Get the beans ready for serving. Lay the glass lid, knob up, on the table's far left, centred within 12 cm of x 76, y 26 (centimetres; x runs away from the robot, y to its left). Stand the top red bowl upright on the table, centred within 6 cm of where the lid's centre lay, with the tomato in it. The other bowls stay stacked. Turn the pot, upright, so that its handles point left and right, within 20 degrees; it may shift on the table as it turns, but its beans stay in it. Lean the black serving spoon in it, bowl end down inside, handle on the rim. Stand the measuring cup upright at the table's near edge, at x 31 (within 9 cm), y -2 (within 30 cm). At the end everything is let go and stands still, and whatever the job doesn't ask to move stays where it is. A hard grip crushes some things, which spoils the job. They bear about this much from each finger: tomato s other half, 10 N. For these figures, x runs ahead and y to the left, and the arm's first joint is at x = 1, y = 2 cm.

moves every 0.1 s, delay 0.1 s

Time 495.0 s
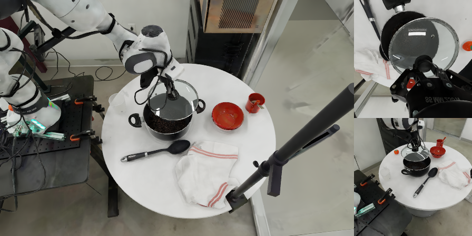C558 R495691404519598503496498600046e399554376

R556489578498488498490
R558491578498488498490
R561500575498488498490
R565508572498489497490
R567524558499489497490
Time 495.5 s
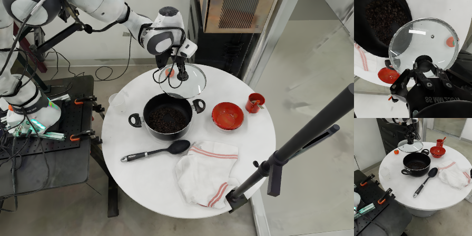C558 R508692435518598505482498598046e409566386

R569538546499489497490
R564546526499491497490
R559549511498491497490
R551543501498493497490
R544534497498495496490
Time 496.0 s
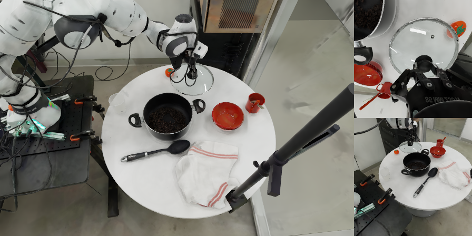C558 R521711451517598507474497596046e421589395

R537523496498496496490
R532515496498496496490
R528508497498496496490
R525505497498496496490
R523502496498496496490
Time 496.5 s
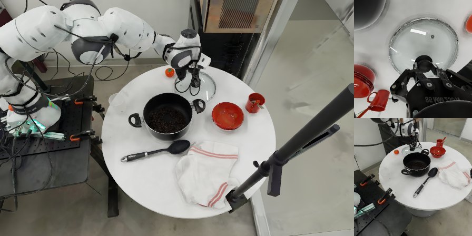C558 R526726451517598508473497596046e425605397

R520504496498496497490
R517503495498496498490
R515503494498496498490
R514503493498496498490
R512503493498496499490
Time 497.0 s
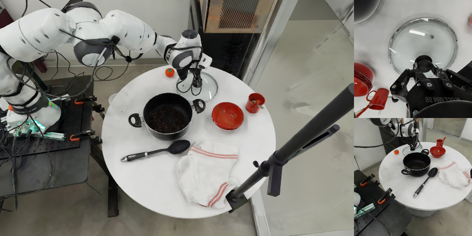C558 R529726452519598507473498596046e425608398

R512503493498496499529
R512503492498496499529
R511503492498496499529
R510501493498497499522
R512496494498497498509
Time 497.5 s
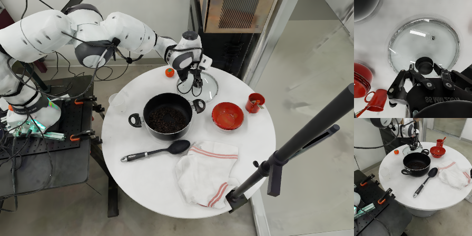C558 R529729451518598507471499596071e425610398

R511492495
R508492497
R503495498
hold
R498501501
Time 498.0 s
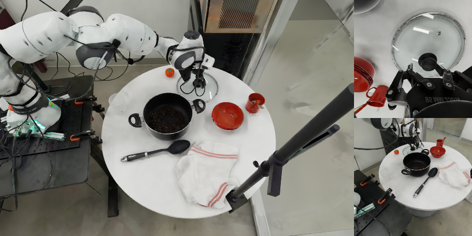C558 R533727450520598506469501595075e425611398

R497501501
R497501501
R497500501
R497500501
R498500501
R498500501
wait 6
R498490499
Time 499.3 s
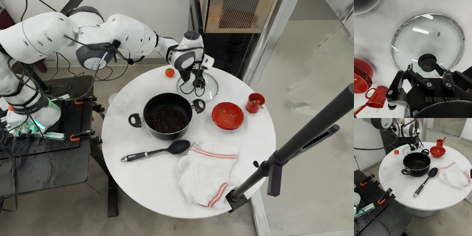C558 R532728450520598506469500595075e426611398

R496481498
R492468496
R488457494500501501500
R472453484499501503475
R457453475498502505475
R438457463497503507476
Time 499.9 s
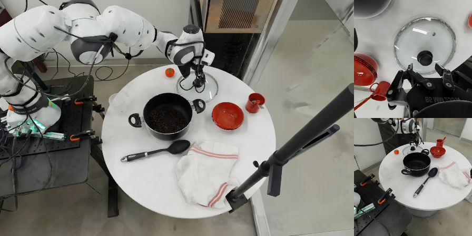C558 R530718449519598507468500595066e424601395

R425460455497504509493
R416464450497505509500
R412467447498505510500
R412471446498506509500
R413474446498507509500
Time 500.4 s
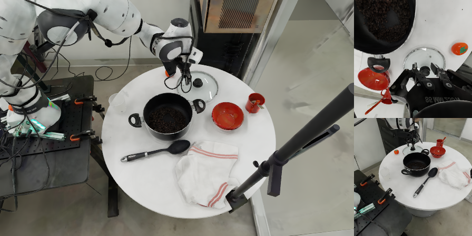C558 R507707435509600502467501594050e417576386

R421477451499507507500
R430478457500507506500
R447484468501506504500
R462489477501505502500
R479492487502505501500
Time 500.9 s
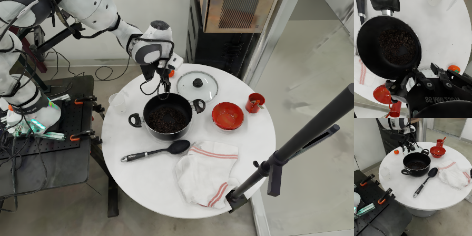C558 R482702420500600498469502595050e405560380

R491494494502504500500
R498493497503505500500
R502492498503505500500
R503492498503505500500
R503492498502504499500
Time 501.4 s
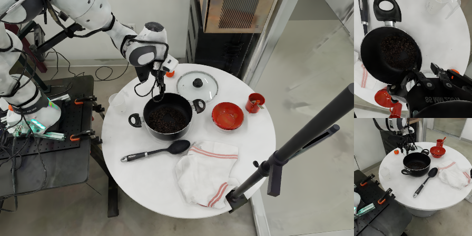C558 R477702418499600498470501595050e403557379

R503493498502503499500
R501494498
R500497497
R500499497
R500501498
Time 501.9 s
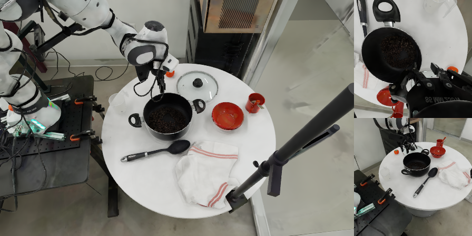C558 R478700418500600501472499596050e401556379

hold
R500502501
R500501502
R501501502
R501501502
R501501502
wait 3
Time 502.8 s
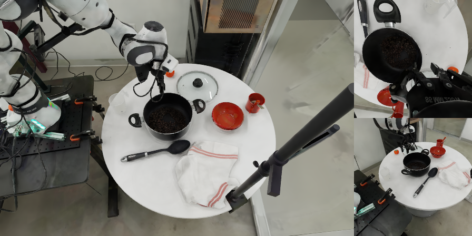C558 R478700417500600501472499596050e401556379

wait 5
R503511501500502500500
R505521501
R505534502500503500500
R505545503
R505544504
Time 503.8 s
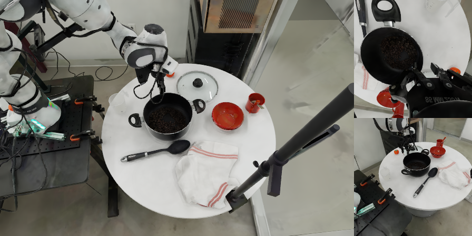C558 R478704417500600501473499596050e403558380

R506540504
R507527503
R507516501
R506508500
R505504500
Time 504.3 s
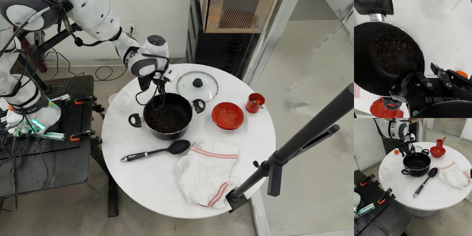C558 R478714418499600502474498597050e409564381

R504504499
R503504499
R503505500498501500460
R502505500499500500460
R501504500499500500460
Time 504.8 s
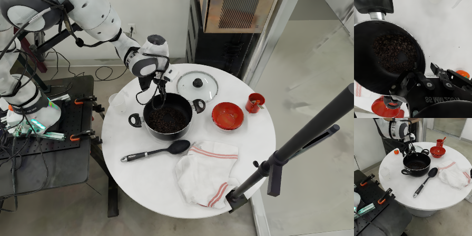C558 R479714418500600501475499597041e409564381

R500502500500500501468
R500500500500500501484
R500499499500500501491
R499498499
R499498499
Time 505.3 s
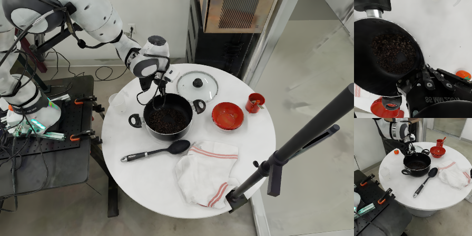C558 R479716418500600500475500597004e410566381

R499498499
R499498499
R499498499
hold
hold
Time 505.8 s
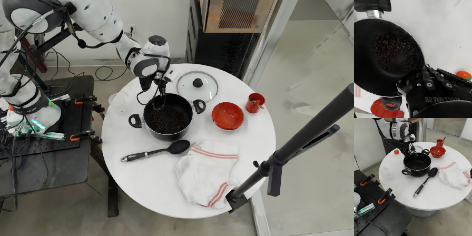C558 R479716418499600500475500597004e410566381

hold
hold
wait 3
R503499502500503499497
R506499504500506499497
R512499506500513499497
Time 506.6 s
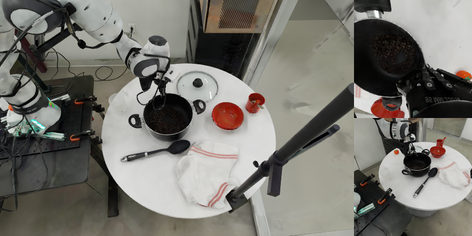C558 R479715418499600500475500597004e411566381

R517498508500519500497
R524499510500525500497
R528500512500529500497
R533502511500535500497
R536503510499538500497
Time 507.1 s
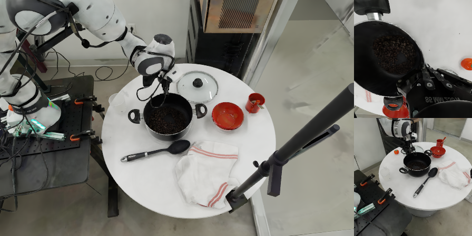C558 R485714419499600501499499600004e412567382

R539504506499541500497
R540504503499543499497
R540504498500544499497
R539504494500545499497
R536503489500546499497
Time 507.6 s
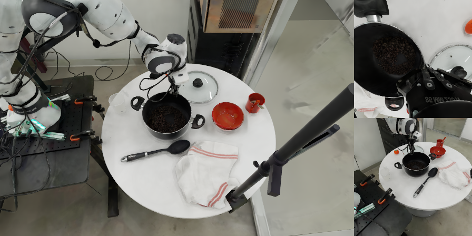C558 R498714418499600500547500588004e415573386

R535503486499547499497
R530504484499546500497
R526503484499544499497
R522502485500540499497
R518501485500537499497
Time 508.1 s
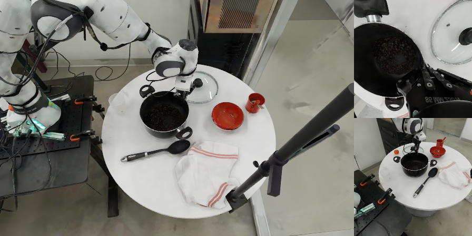C558 R507715409498600500586501551004e418577388

R514501488500531498497
R511501490499527498497
R509501494499522498497
R508501497499518498497
R508500501500513498497
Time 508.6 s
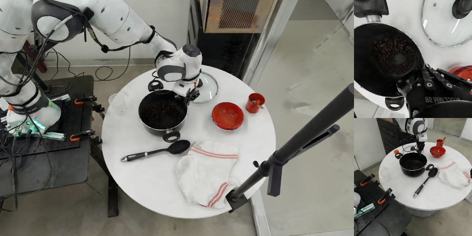C558 R510715402498600500598502520004e418578388

R507500504500508498497
R507500505500506498497
R507500506499505498497
R507500506499505498497
R507500506499504498497
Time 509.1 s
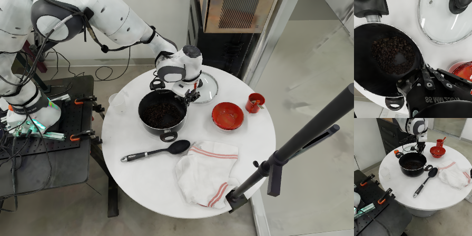C558 R510715402498600500599502514004e418578388

R507500506499503498497
R506501504
R505501501500501499540
R504502498500500499540
R502501497500500499540
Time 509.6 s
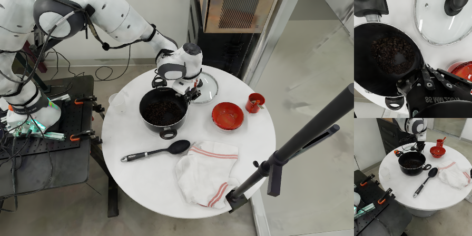C558 R511715404499600500599501510011e418579391

R499502496500499500528
R497503497500499501515
R497503498
R497502498
R498501499
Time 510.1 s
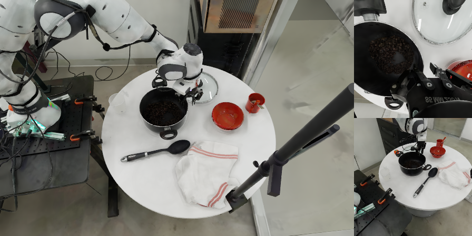C558 R512715403500600499600500510045e418580391

R498500499
hold
hold
hold
hold
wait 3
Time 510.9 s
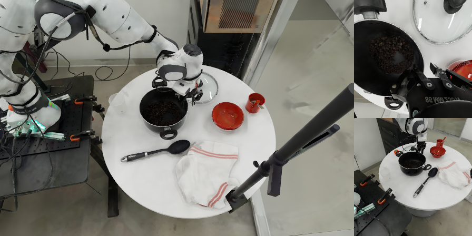C558 R512715403500600499599500510045e418580391

hold
hold
hold
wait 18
R500490499
R500481499
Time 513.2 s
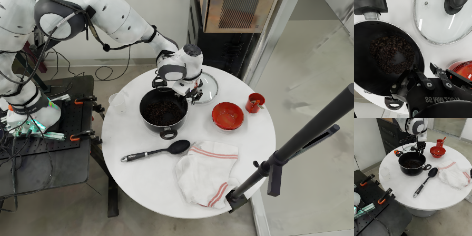C558 R512715403499600500599501511045e418579390

R501471499500500499500
R501463498
R512466492500501496500
R523472485500501493500
R541483474500502490486
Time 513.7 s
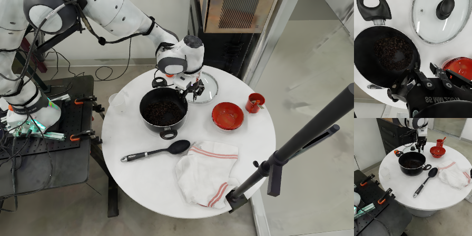C558 R514705403502600501599498510045e416574389

R557493466501502487486
R565504464501502486486
R569514467501502486500
R559525479500502490500
R548532490500501493500
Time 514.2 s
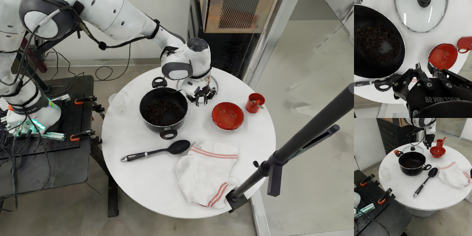C558 R529699390515599501599485508031e417575384

R535529500501500495500
R526521504501500496500
R520513504501500497500
R517508504
R515506504
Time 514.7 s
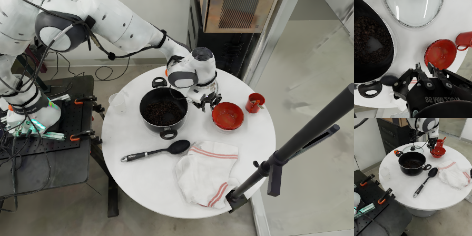C558 R535705388518598501598481507031e421584383

R514507504
R512508503
R511506503
R508503503
R505499502
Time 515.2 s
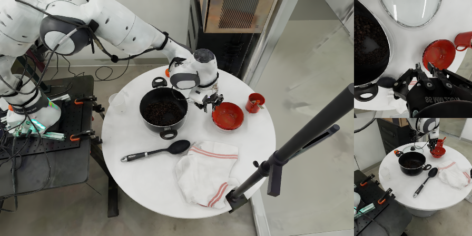C558 R538707389520598501598480507031e422586384

R502497501
R500496501
R498497500
R497498500
R497499499
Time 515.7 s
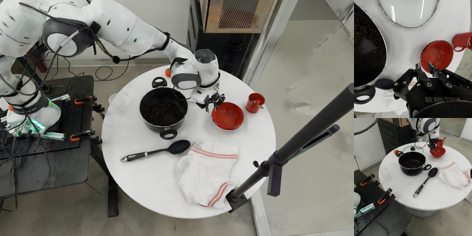C558 R540707389521598502598479507031e423588384

R497499498
R497499498
R497499499
R497499499
R497499500
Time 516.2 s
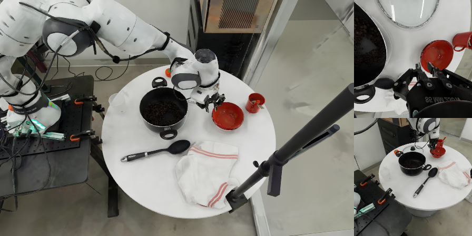C558 R540707389521598502598479507031e423588384

R496499500
R496499500
R497499500
R497498500
R498498500
R499498500
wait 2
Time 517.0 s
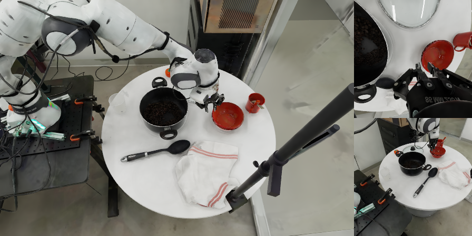C558 R539707389520598502598480507031e423587384

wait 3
R503509501
R506517501
R508528502
R512538502
R515539502
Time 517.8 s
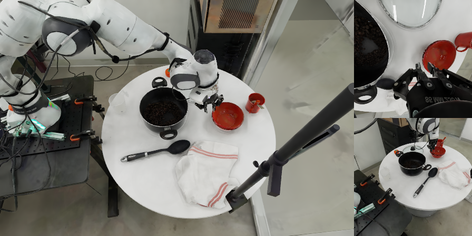C558 R538709389519598502598481507031e423588384

R518536502
R518526501
R517517501
R515510501
R514506501
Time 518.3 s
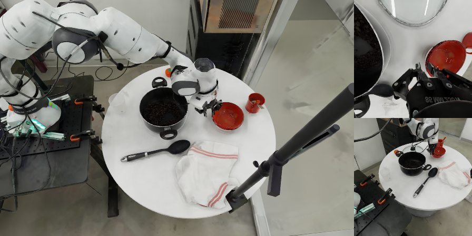C558 R539718389519598501598481507031e425595384

R512505500
R511506500
R510506500
R510504500
R509500500
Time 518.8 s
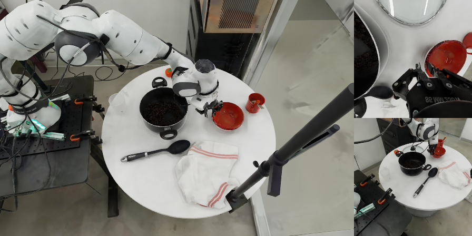C558 R540720390520598501598480507031e426598384

R506496500
R503495500
R499496499
R498497499
R497499500
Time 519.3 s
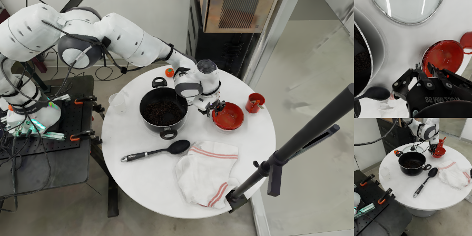C558 R543720390521598501598479507031e426600384

R497499500
R497499501
R497499501
R497499501
R497499501
R497499501
R497499501
R497499501
R497499501
R497498501
R498498501
R499497501
R500497501
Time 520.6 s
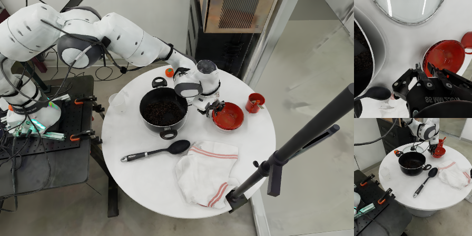C558 R542720390520598502598480507031e426600384

hold
hold
R500501500500500499470
R500501500500500499470
R501501500500500499471
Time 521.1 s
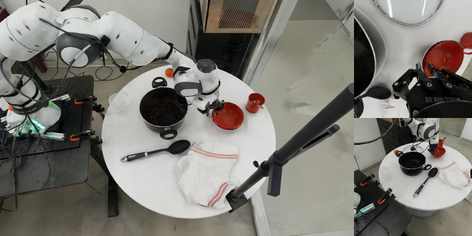C558 R542719390520598502598480507021e426599384

R501500500500500499488
hold
hold
hold
hold
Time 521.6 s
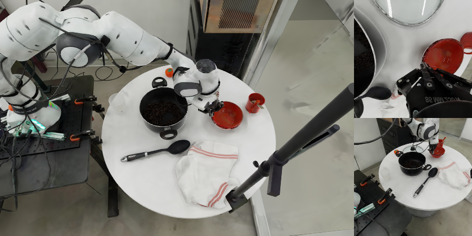C558 R542719390521598502598479507002e426599384

hold
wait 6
R501491500
R501482500
R500465500
R499451500
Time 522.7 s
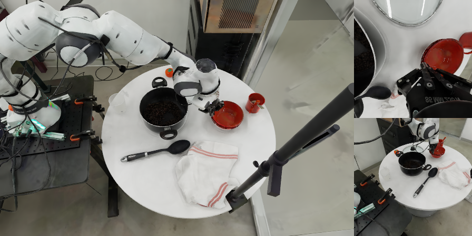C558 R543717390522598502597478507001e426597384

R497450499
R495455499
R493471499
R493487499
R495497499
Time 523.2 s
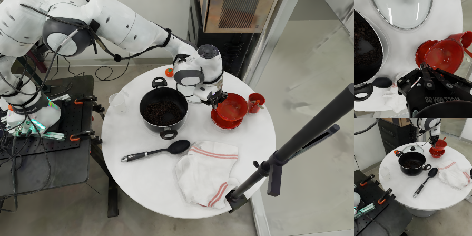C558 R543702390522597503597478506001e423588384

R496502499
R498501499
hold
hold
R501498499
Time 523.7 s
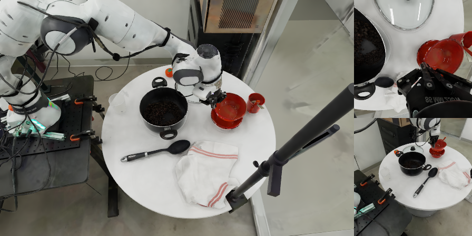C558 R542702390521598503597479506001e422587384

R501498498
R502498498
R502498498
R502499498
R502500498
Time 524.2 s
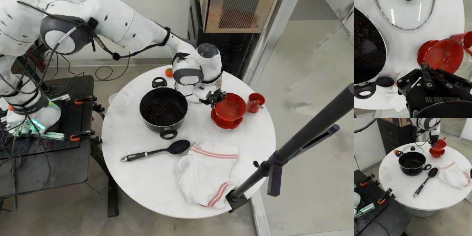C558 R542701390521598502598479507001e422586384

R502500499
R502501500
R502501500
R502501500
R501502500
R501502499
R501502500
R501502500
R501502500
R501502500
R501502500
R501502500
R501502500
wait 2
